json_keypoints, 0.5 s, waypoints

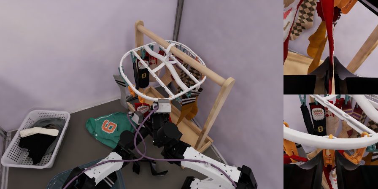R 326 -267 391, 91 -37 20, -37 -93 0, 18. L 300 -281 278, 31 -90 31, -90 -17 39, 5. Camera -121 -16 1013, 62 -24 -74, -38 -93 -1
{"right": {"points": [217.2, -222.6, 367.9, 333.5, -248.7, 391.4, 319.2, -284.3, 391.5]}, "left": {"points": [263.7, -173.0, 241.1, 289.1, -283.3, 282.8, 311.6, -279.0, 273.0]}}

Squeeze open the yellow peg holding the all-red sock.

{"right": {"points": [217.1, -222.7, 367.9, 331.3, -254.2, 391.4, 321.1, -279.5, 391.4]}, "left": {"points": [244.6, -137.0, 229.1, 277.9, -246.6, 266.0, 296.2, -241.4, 259.7]}}
